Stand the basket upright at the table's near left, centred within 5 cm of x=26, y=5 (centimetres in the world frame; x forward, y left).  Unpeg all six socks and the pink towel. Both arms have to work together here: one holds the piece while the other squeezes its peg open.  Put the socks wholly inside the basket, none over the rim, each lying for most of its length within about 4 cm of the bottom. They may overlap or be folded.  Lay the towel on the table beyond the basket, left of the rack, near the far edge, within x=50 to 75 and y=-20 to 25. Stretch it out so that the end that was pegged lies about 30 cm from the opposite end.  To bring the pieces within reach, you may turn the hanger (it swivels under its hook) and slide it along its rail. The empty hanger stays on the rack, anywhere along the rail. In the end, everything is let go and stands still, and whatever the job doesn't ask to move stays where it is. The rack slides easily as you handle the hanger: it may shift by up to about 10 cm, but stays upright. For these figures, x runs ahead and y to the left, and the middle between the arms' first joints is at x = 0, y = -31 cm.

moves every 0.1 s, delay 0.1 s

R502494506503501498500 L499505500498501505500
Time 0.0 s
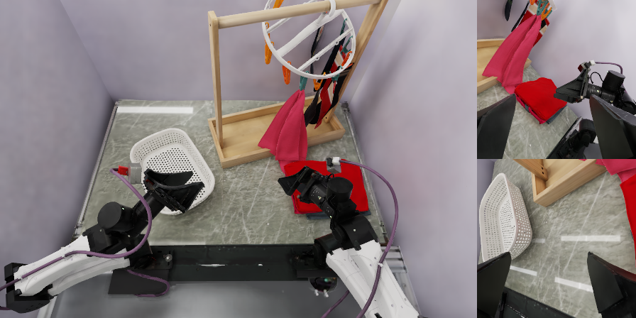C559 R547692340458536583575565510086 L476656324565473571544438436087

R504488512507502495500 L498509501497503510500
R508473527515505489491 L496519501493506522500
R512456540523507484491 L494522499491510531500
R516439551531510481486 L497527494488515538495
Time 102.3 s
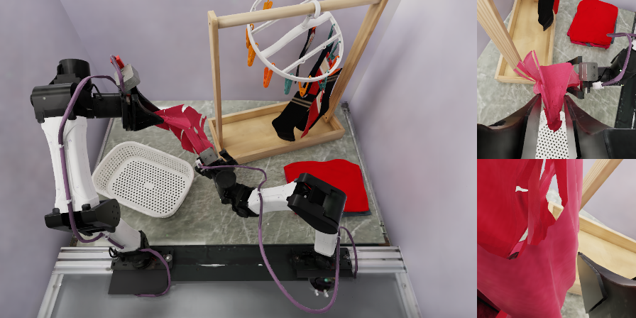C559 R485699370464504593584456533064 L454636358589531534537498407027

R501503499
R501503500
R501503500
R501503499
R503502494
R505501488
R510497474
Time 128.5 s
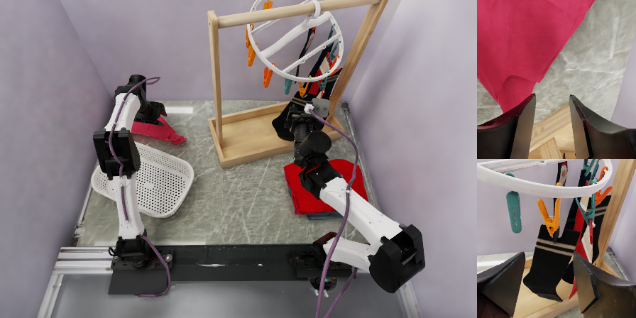C559 R554650383511481597599498488055 L428721423504594535523465591047

L534503469488526499507
L518510478490516499500
L508516485491510498500
L503517490493506498500
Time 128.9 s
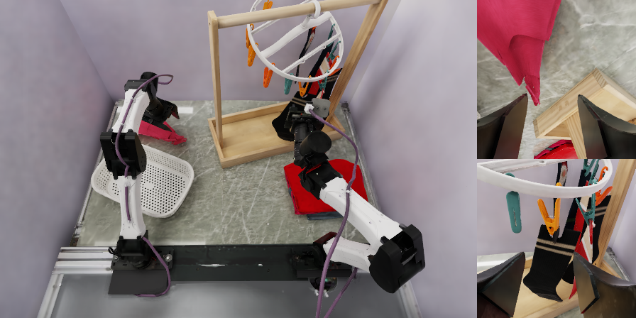C559 R554650383511481597599498488055 L438717416509596528543471586059

L503517495495505498500
L504517496495504497500
L504517497495504497500
L503517497495503497500
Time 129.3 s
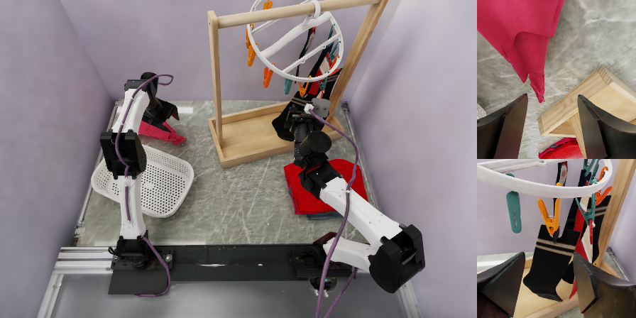C559 R554650383511481597599498488055 L438717414509596525545473585059

L502514498496502498500
L500507499
hold
L499496501
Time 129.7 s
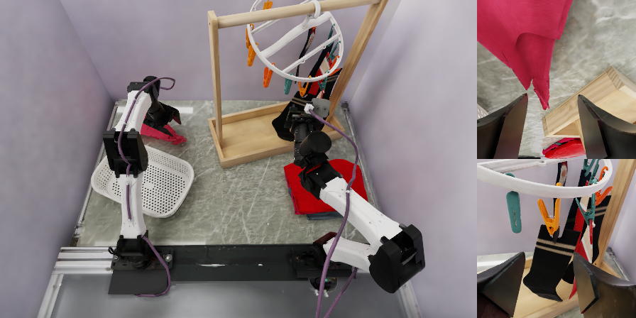C559 R554650383511481597599498488055 L439722413512597520547477585059

L500497501
L500498501
L500498501
L499498501
L499498501
L499498501
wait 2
L501503499499500500500
L503508497498500499500
L507519494495500497500
L511530490492500495500
L513540487489500494500
L515547485487500494500
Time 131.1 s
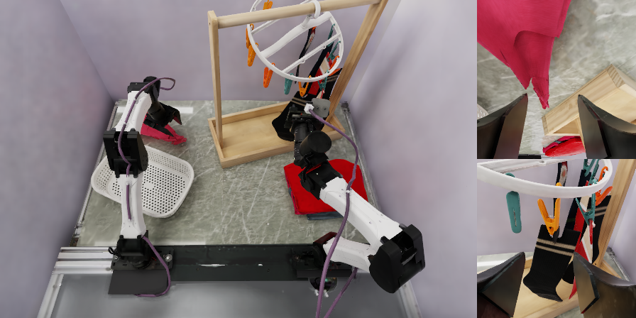C559 R554650383511481597599498488055 L440723412514597519548477585059

L514542488489500495500
L513534489491499495500
L511522492494499496460
L509515494496499497460
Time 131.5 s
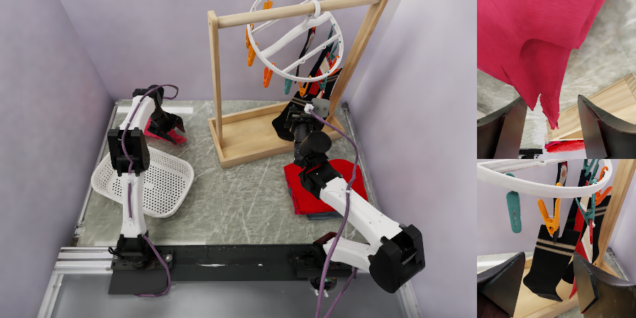C559 R554650383511481597599498488055 L442732410518598510547482586054

L507513495496499498460
L507513495496499498475
L507514494496499499475
L507514494496499499475
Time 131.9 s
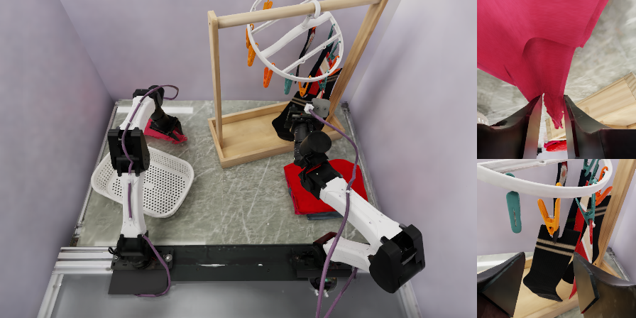C559 R554650383511481597599498488055 L442732410519598511547482586026

L506513494496500499490
L505511495497500499490
L501507498498500499490
hold
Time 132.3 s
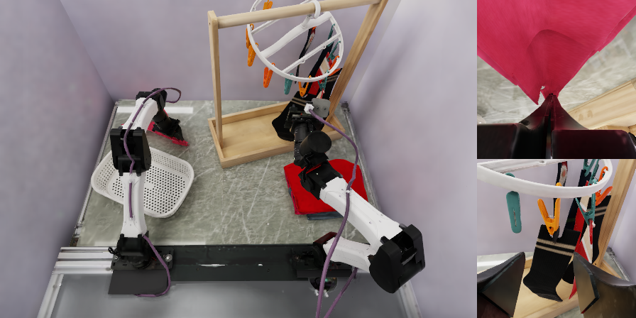C559 R554650383511481597599498488055 L444736408520598507547484587000

L500500500
L500500500
hold
L500498500
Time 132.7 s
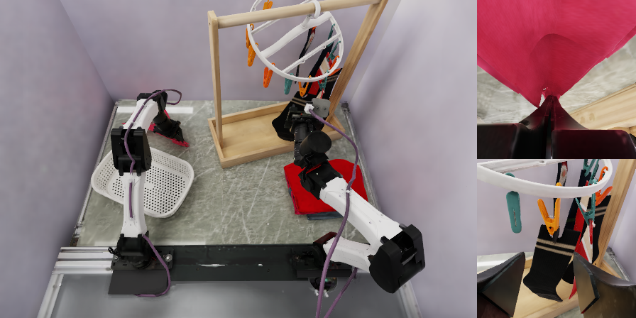C559 R554650383511481597599498488055 L445737408520598506546485587000

L500495501
L500495501
L500495501
L500495501
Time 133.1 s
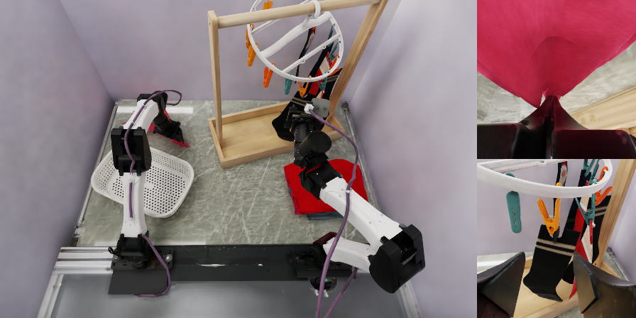C559 R554650383511481597599498488055 L445738408520598506546485587000

L499494501503500504527
L499494501506500508527
L498493502509500511540
L497489505511500512523
L495486511512500510516
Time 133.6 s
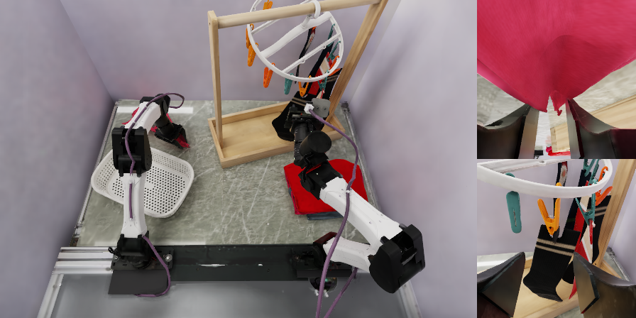C559 R554650383511481597599498488055 L446740405517598506547487587037

L493489513510499508500
L491496511507499506500
L492502508504499505500
L493501506504499504500
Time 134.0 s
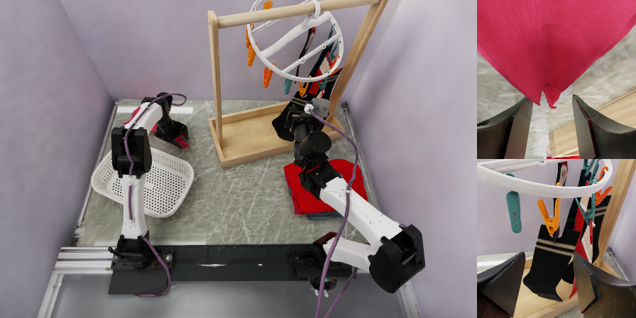C559 R554650383511481597599498488055 L446739407513598512548483586047

L493501505503499503500
L495500507503498503500
L496497510504497503500
L500496518506495503495
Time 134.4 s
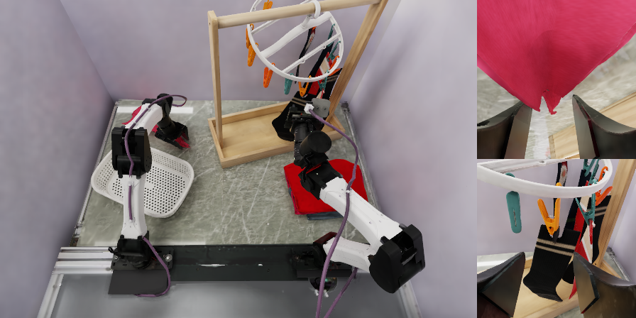C559 R554650383511481597599498488055 L446740408512598513548482586047

L503496524508493503495
L506496530510492503493
L508496535511491502500
L507497538511490502500
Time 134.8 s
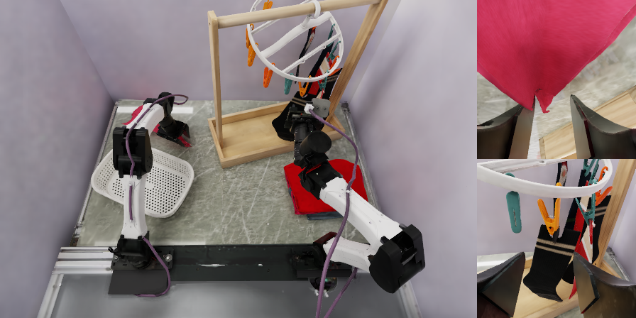C559 R554650383511481597599498488055 L448739411512598518543478587041

L506500538511490502500
L504502537510489503500
L504502536510489503500
L503501536510490503500
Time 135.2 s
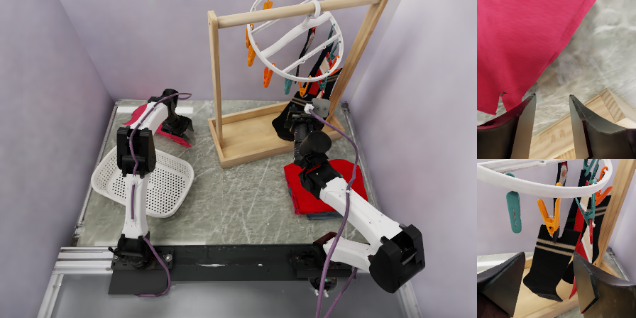C559 R554650383511481597599498488055 L451738418511596526537472588040

L502500535510490503500
L500500530509492504500
L498500525507493504500
L497500519506495504500
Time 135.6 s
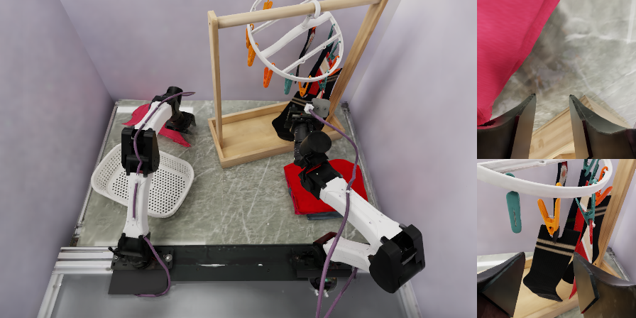C559 R554650383511481597599498488055 L453739426509594533530466589040

L496501515504496503500
L495501511504497503500
L495502511503498503500
L495502510503498504500
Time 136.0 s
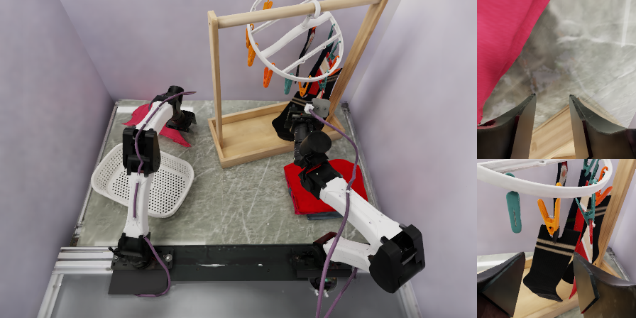C559 R554650383511481597599498488055 L454738428508593535527464589040

L495502509503499504500
L496502508502499503500
L498501506
L499499504
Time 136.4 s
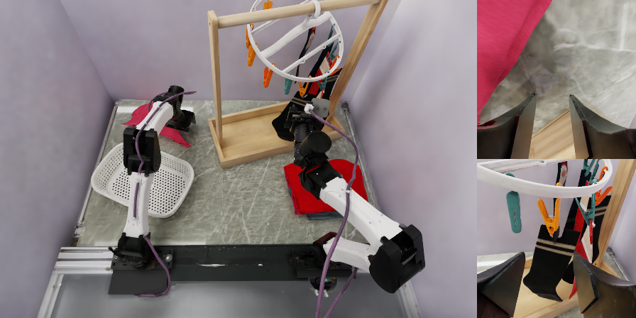C559 R554650383511481597599498488055 L453739429505593537527463589040

hold
hold
hold
hold
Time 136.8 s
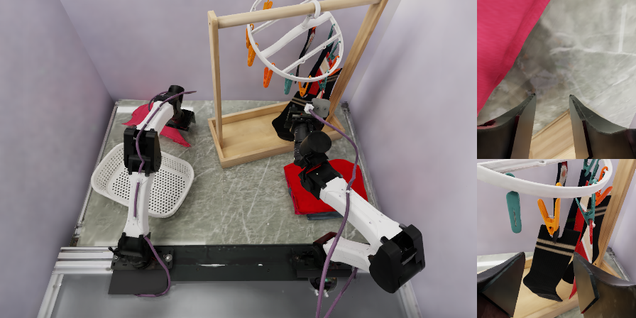C559 R554650383511481597599498488055 L453739431504593538527463589040

L500495497499502500500
L499491494499503499500
L496482486496507499509
L493474478493511498509
L488473467488515500510
L487473460486519500500
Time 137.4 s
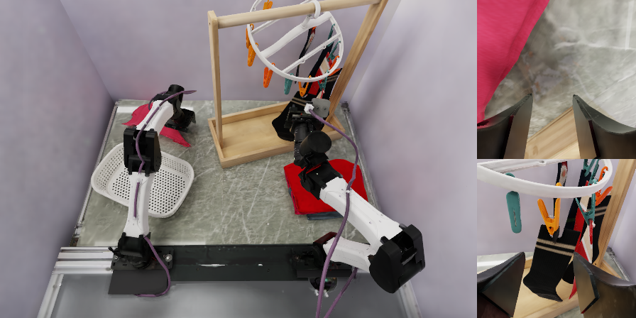C559 R554650383511481597599498488055 L453737428505594534532466588048

L482483453482520502505
L480494447479521503500
L484502454481517502500
L489513462483513502500
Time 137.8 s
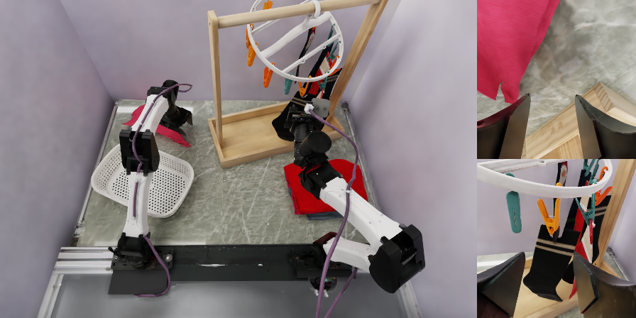C559 R554650383511481597599498488055 L449732420506597523547477585053

L493522472485509501500
L494525480488505500500
L495524486491503500500
L496521489493502500500
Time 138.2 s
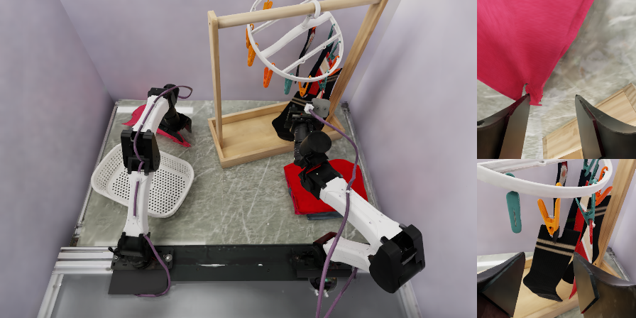C559 R554650383511481597599498488055 L447736414505599513554487583053

L496516490494502500500
L496516490494502500500
L496514490494501499466
L496509491495501499466
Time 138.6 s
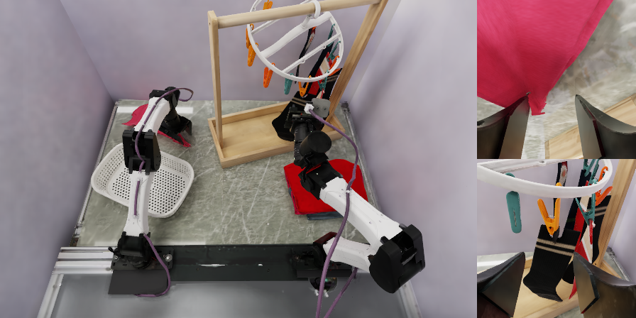C559 R554650383511481597599498488055 L447740413504599510554489583049

L496506492496501499474
L497505492496501499500
L497505492496501499500
L497505492496501499500
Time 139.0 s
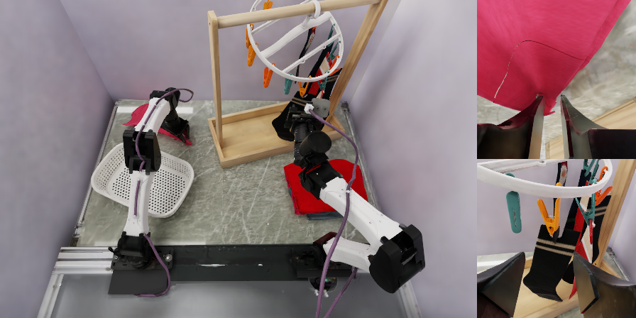C559 R554650383511481597599498488055 L447741413504599509554490583019

L497505492496501499500
L496505493497501499500
L497504494
L497503495
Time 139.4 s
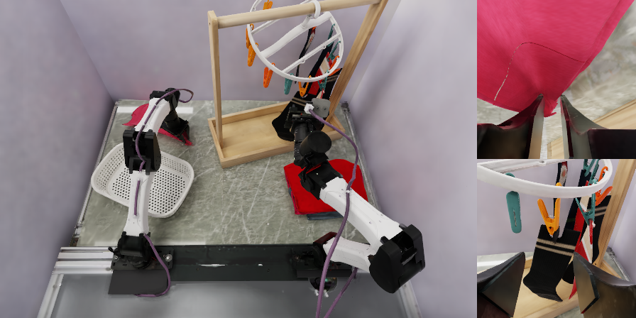C559 R554650383511481597599498488055 L447741413505600508555490583019

L498502496
L499502497
L499502497
L499502497
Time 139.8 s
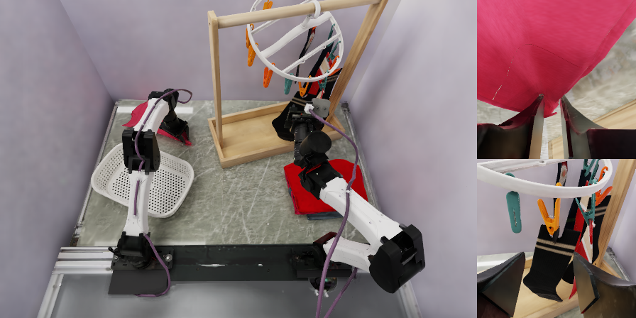C559 R554650383511481597599498488055 L447741412507599508555490583019

L499502497
L499501498
hold
hold
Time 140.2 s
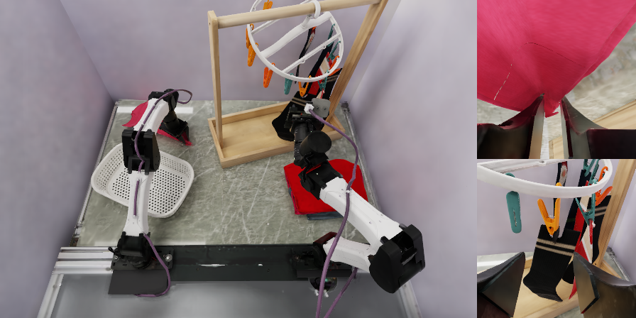C559 R554650383511481597599498488055 L447742412507600507555490583019

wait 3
L499501500
L499502499
L499502500499500502495
L499503500499500502495
L501503502500499501500
L504502506501497500500
L508502513503495499500
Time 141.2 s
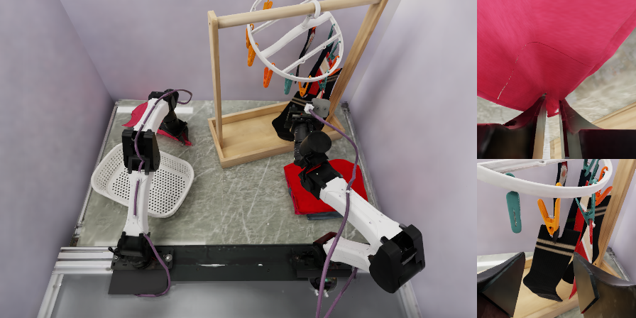C559 R554650383511481597599498488055 L447742411506600506555491583015

L513502519505492498500
L515502525507490497500
L519502529509488496500
L523501534510488496500
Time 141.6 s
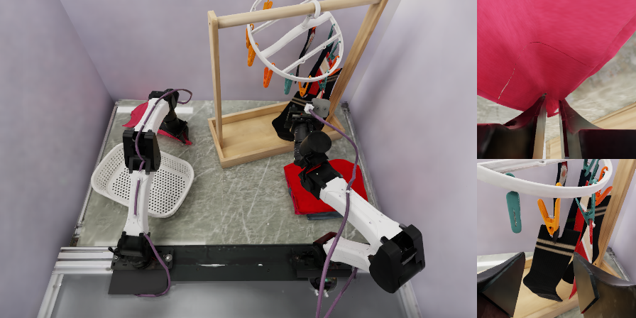C559 R554650383511481597599498488055 L447742412506600506552492585014

L525501537511488495500
L526501538512488494500
L525501533511488494500
L521501529509490494500
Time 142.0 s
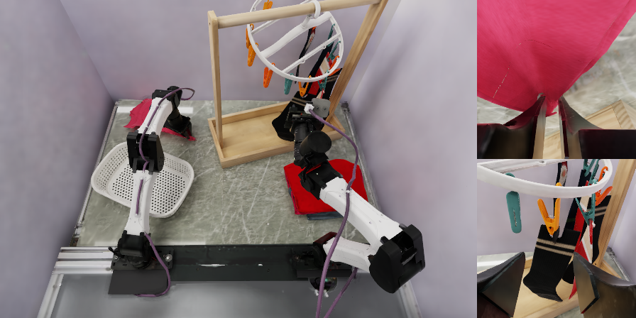C559 R554650383511481597599498488055 L450741419506599512544486589014

L520501528509492495500
L518502523508495495500
L515502515505496496500
L514502512505497496500
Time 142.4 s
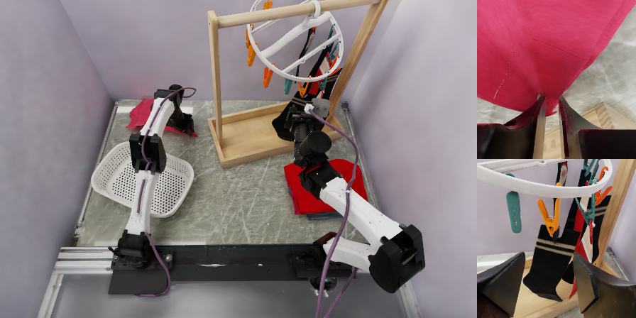C559 R554650383511481597599498488055 L452741423506598517538482591014

L514502512505498496500
L513502512504498496500
L513502512504498496500
L514502512504498496500
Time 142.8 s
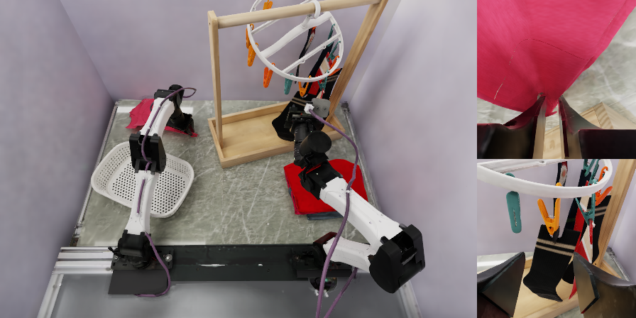C559 R554650383511481597599498488055 L452741423507598518537481591014

L512502508503499497500
L510502506503500497500
L509502505502500497500
L507502503
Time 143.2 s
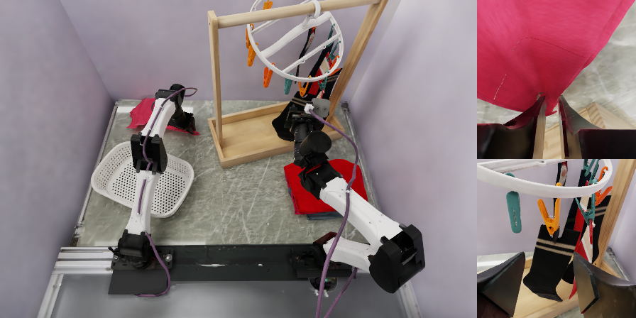C559 R554650383511481597599498488055 L454741425507598521536478591014

L505502501
L503503499
L502503498
L501503498
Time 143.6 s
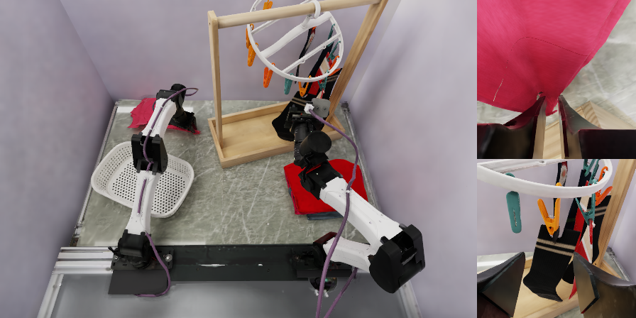C559 R554650383511481597599498488055 L455741427508597522535476590014

L500503497
L500502497
L500503497
L500502497
L500502497
L500502497
L500502497
L500501497499500500518
L500499497499500500518
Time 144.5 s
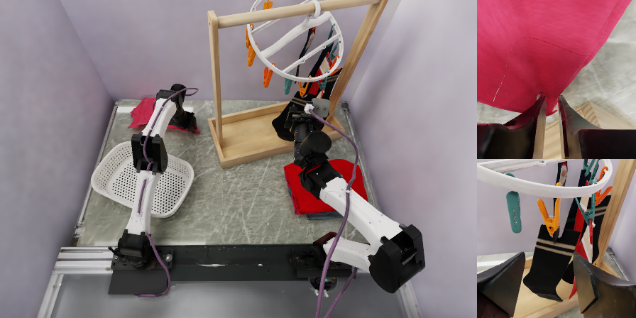C559 R554650383511481597599498488055 L455741427509597523535475590016

L499498496498500501527
L497498492496501502515
L495493489498504502512
L491484488501506503500
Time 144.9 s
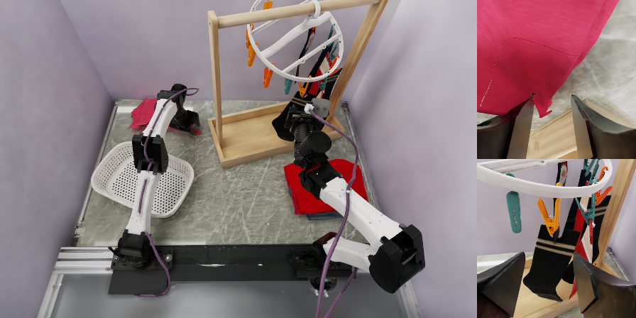C559 R554650383511481597599498488055 L457741428511596524535474590044

L487471482505513503506
L484457478508519503506
L481446481512523503507
L482435487516525502500
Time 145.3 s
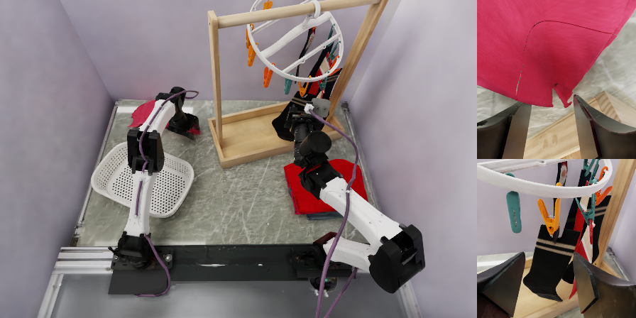C559 R554650383511481597599498488055 L456741419512597519544477587050

L484430501520520500500
L485430508521516499500
L488440513518510498500
L491452513515507499500
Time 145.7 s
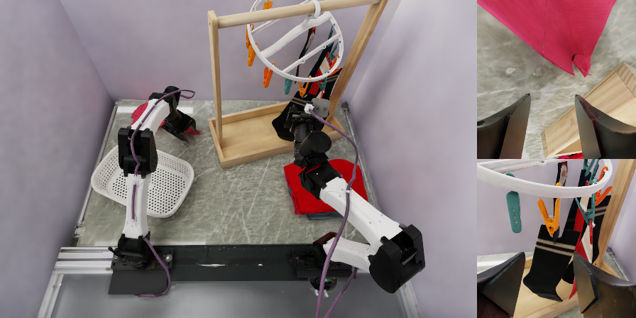C559 R554650383511481597599498488055 L454735414514597521558474578053

L492460512512504499500
L492462511511503499500
L492462511511502499500
L492462511511501499500
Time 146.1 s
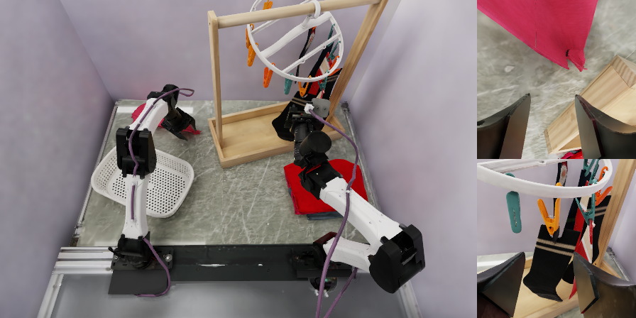C559 R554650383511481597599498488055 L453732414516596524562471573053

L493463510510501499500
L495467509509500499500
L498477506506500499500
L501489504503500499500
